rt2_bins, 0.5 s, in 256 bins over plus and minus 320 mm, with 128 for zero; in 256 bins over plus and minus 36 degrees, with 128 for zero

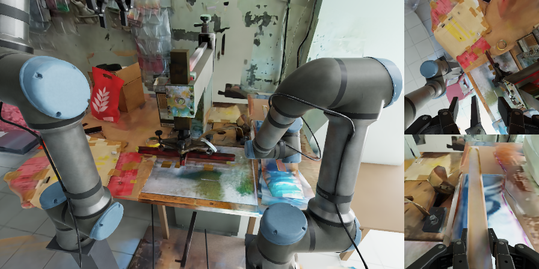R 592 -406 117, 76 3 -65, 4 -100 0, 35. L 253 179 668, 5 11 -99, 89 -47 -1, 64. Camera -392 -178 740, 82 13 -55, 15 -99 0

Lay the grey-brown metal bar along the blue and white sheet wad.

0 111 117 110 129 132 124 254 128 128 128 128 128 128 69
